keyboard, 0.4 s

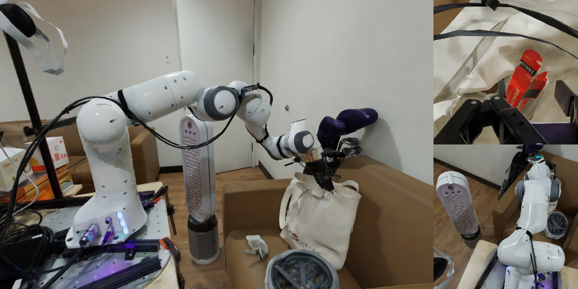R 470 498 813, 37 90 -23, -8 -21 -97, 58. Camera 563, -1 30 95, 100 4 0

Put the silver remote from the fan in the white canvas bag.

> a10 r76 s4 x1
